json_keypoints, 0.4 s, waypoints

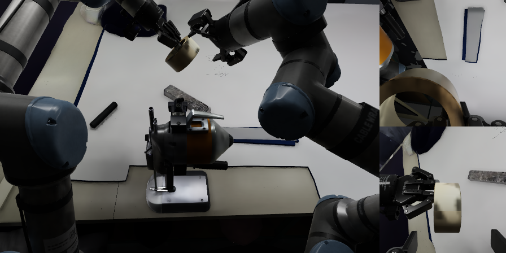R 459 -75 538, 63 40 -67, -21 -74 -64, 88. L 579 -30 455, -22 -73 -64, 97 -15 -17, 19. Camera -120 -1 896, 65 -6 -76, -4 -100 5
{"right": {"points": [384.2, -122.6, 618.1, 470.8, -35.2, 571.8, 448.1, -115.1, 503.4]}, "left": {"points": [605.7, 57.7, 531.6, 597.8, -33.3, 451.4, 560.2, -27.6, 457.9]}}

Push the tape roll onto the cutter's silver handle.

{"right": {"points": [438.5, -89.3, 564.9, 526.4, -2.5, 520.0, 501.8, -80.5, 450.0]}, "left": {"points": [604.3, 54.4, 533.3, 587.4, -35.1, 454.6, 567.9, -32.2, 458.0]}}
